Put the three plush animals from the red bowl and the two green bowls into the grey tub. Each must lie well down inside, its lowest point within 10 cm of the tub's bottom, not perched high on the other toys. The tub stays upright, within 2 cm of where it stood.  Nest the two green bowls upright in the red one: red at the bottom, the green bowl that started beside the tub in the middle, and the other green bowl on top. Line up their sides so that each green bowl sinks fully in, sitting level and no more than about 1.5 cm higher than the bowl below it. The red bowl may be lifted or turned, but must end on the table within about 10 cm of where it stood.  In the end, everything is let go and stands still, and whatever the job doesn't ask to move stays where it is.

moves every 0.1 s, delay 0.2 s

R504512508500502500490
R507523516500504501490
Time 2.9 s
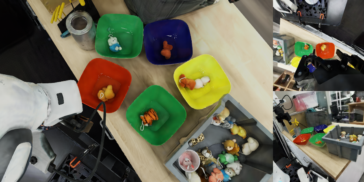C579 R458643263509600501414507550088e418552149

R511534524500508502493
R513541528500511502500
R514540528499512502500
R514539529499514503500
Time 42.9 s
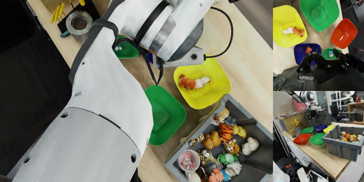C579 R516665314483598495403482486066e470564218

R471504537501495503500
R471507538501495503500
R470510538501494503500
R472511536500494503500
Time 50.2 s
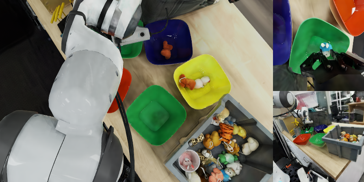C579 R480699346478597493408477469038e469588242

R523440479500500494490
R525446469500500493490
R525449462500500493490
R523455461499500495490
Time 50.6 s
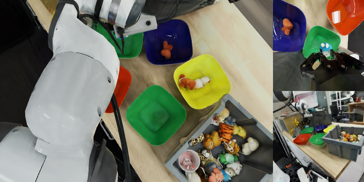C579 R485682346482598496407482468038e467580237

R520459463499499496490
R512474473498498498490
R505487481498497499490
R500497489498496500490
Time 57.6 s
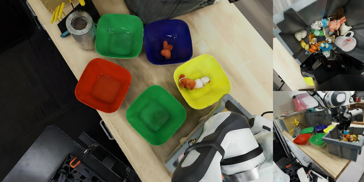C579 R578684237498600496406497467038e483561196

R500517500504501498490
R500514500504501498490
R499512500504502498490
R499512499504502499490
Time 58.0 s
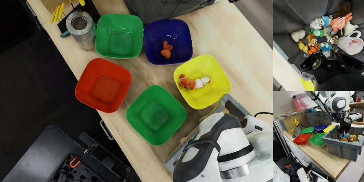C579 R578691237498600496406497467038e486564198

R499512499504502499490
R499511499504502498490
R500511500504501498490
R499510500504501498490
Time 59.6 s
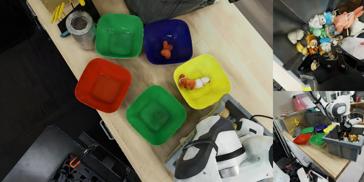C579 R578699237500600500405500468058e488566198

R499498500
hold
hold
R500502501
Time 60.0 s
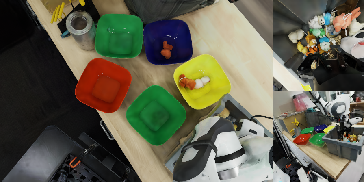C579 R577697237500600500405500468058e487565198

hold
hold
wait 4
R502501500
R502501500
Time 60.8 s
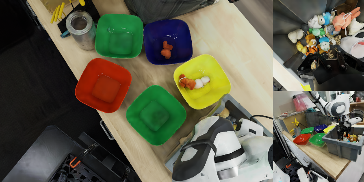C579 R577697237500600500405500468058e487565198

R502501500
hold
hold
hold
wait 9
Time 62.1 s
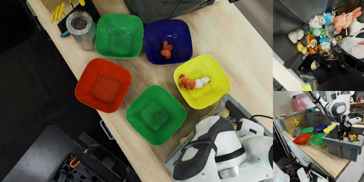C579 R578697237500600500405500468058e487565198

R499485499
R499471499
R498451499
R496435498
R493425497500502500500
R491422497499504500500
R481426501498510498475
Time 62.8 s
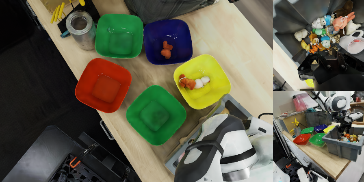C579 R580687238501600501405501468058e484562197

R473432506498515497475
R462450511497517496479
R454467514496517495489
R453481511496516495500
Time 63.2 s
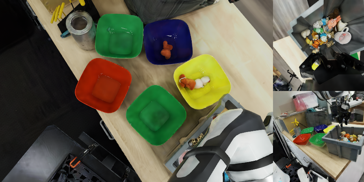C579 R578665242503600502403503476039e475556193

R450492510496516495500
R451497511497516494500
R455500511497515494500
R455501513498515493500
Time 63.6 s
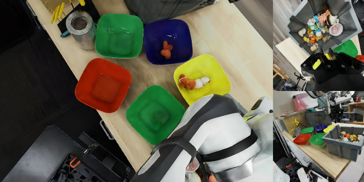C579 R568659248505600499401505489033e467552192

R454500514498516492500
R457500513498515492500
R456499514498516492500
R456499514498516492500
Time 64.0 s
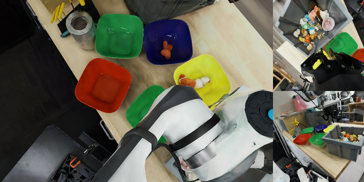C579 R554660255509599495401509506033e460549192

R459499513499515492500
R458500514499515491500
R457500514499515491500
R459500513499515491500
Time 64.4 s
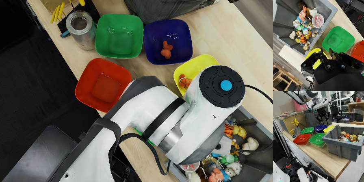C579 R542660263512599492403514520033e455548191

R459501514499515492500
R459501514498516492500
R462501511498515492500
R461505510497515492500
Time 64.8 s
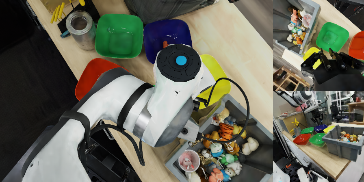C579 R530661270516598489408519534033e452547192

R461509510497516492500
R464512509497515493500
R466519509497515493500
R468525509497516493500
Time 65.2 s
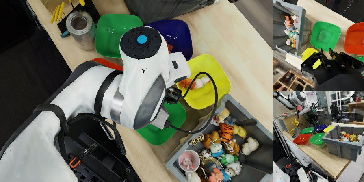C579 R519663277519597486415524547033e450547194

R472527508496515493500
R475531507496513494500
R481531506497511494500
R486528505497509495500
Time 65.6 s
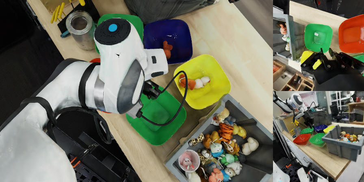C579 R510669281521596482423528557033e451548197

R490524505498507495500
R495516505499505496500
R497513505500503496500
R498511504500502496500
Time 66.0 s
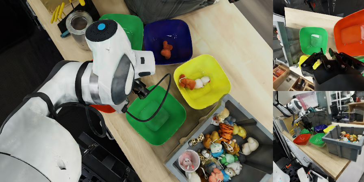C579 R503678283522595477429531564033e454551203

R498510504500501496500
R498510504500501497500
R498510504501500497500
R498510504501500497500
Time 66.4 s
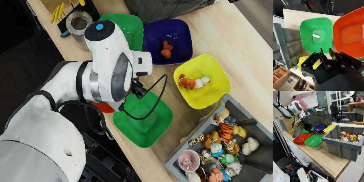C579 R502682284522594476432533565033e455552206

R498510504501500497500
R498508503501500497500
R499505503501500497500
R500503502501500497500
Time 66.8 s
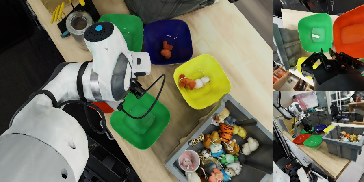C579 R501684284522594475432533565033e456553207

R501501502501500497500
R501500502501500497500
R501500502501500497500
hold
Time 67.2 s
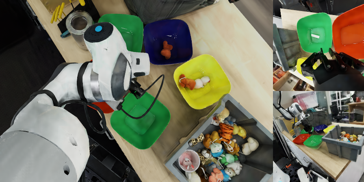C579 R500686285522594475432533566033e456553208

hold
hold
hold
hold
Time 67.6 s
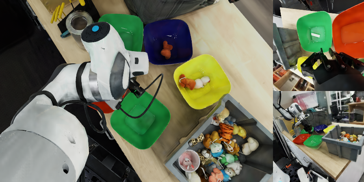C579 R501686285524594476433534566033e456553208

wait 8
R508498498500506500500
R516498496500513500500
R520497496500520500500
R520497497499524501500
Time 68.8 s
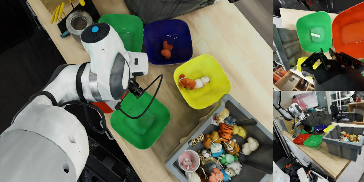C579 R501686285524594476433534566033e456553208

R516498498498527502500
R513499500498528503500
R511500501498528503500
R511500501498528504500
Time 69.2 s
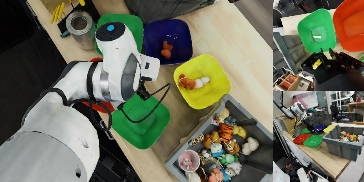C579 R507685283521594473452534581033e459554209

R512500501498529504500
R512499501498529504500
R512499501498529504500
R511499501498529504500
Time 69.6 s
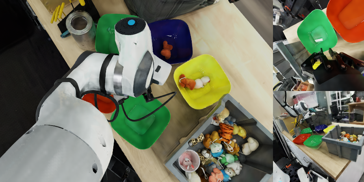C579 R511685282512594469475533591033e462556211

R510499502498528504500
R510499502498528504500
R509499502498528504500
R509499502498529504500
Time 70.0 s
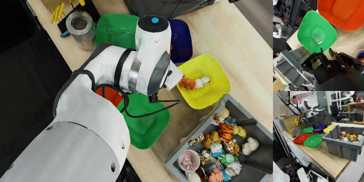C579 R516684281503594467501533594033e465558213

R509499503499529504500
R510499503499528505500
R509498503499528505500
R509498503499528505500
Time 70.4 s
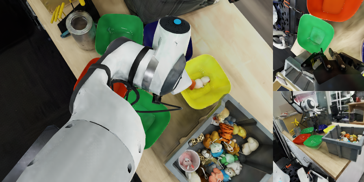C579 R520684280495594467524533591033e468560214

R510498503499528505500
R511498503499528505500
R512502502499522505500
R512507501499516505500
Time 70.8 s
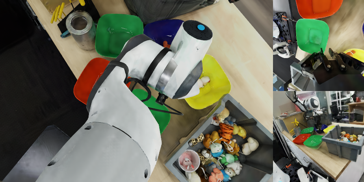C579 R525684279485595471550532580033e471562214

R505513501499510505500
R498517501499506505500
R493520502500504504500
R492521503501503504500
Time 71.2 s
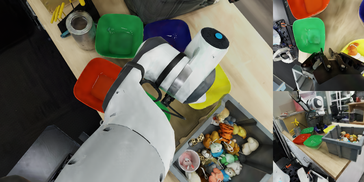C579 R529686277481594473562533571033e474564215

R491521503501502503500
R490521501501502503500
R490518500502502503500
R490516499502502503500
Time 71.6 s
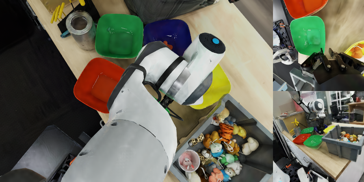C579 R528692276479594472562535570033e475566216

R491510500502502503500
R493506502502502503500
R494503503502502503500
R495501504502502502500
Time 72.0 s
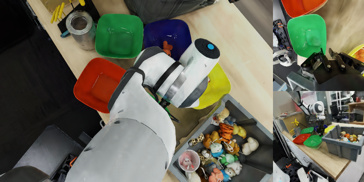C579 R527696275479594472562535570033e476567217

R495501504501502502500
R495501503501502503500
R496501503
R497501502
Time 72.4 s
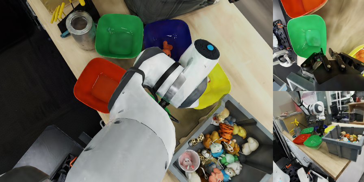C579 R526697275478594473562535570033e476567217

R498501501500499501468
R499500500500499501468
R500500500500499501471
R500499500500499500481
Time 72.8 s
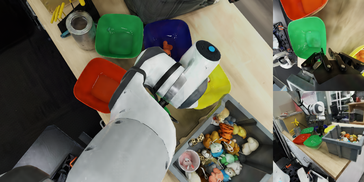C579 R526697276477594474563535569024e476567217

R500499500500498500491
hold
hold
hold
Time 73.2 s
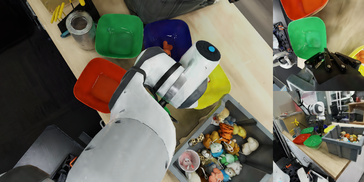C579 R525697276477594474563535569002e476567217

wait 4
R500491500
R499484499
R499474499
R498466498
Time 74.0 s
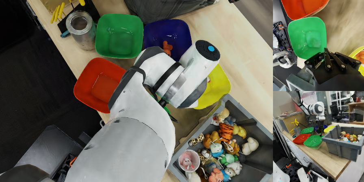C579 R525697276477594474562535570002e476567217

R497457499
R496451501
R489446509
R482443517
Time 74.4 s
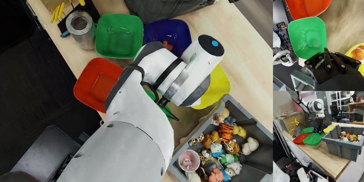C579 R526691276477594474562535570002e474565216

R477447524
R475452528
R481468520499503500498
R489482511499504501498
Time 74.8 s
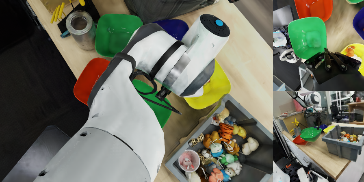C579 R522674282478594474560534572002e469561213

R496493502499504501498
R499497498498504501498
R499498498498504501498
R500498499499504500498
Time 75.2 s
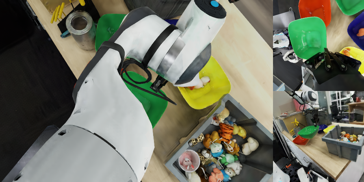C579 R518668286478594474560534572002e467560213

R501498500499503500498
hold
hold
hold
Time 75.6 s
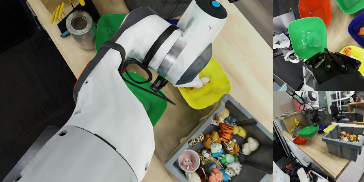C579 R518668285477594473562535570002e467560213

R499501502
R499502501
hold
hold
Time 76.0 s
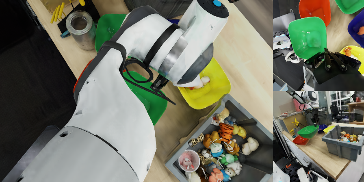C579 R518668285477594473562535570002e468560213

hold
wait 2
R489500509
R477501519500498500498
R477501518
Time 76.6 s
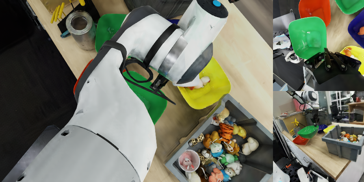C579 R518668286477594473562535570002e468560213

R472501523500496500498
R469502525500495500498
R467502527500494501498
R464502529500494501498
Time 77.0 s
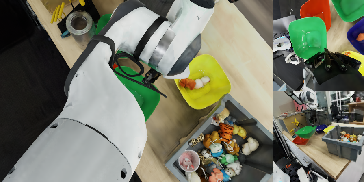C579 R511668291477594473560535572002e467560215

R462503530499494501498
R464503529499494500498
R464506529499494500498
R465508529499494500498
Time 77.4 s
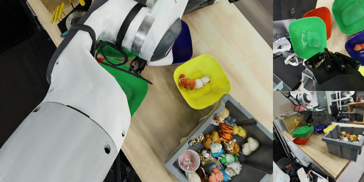C579 R500669300478593472555536576002e465562218

R469509526499495500498
R475519522499497500498
R480528519
R488537513
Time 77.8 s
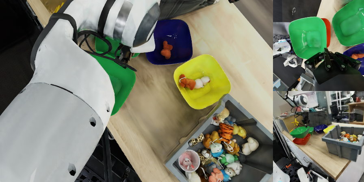C579 R489671308479593471550536579002e463564223

R494540511
R498536509
R500530506
R500524505502500497498
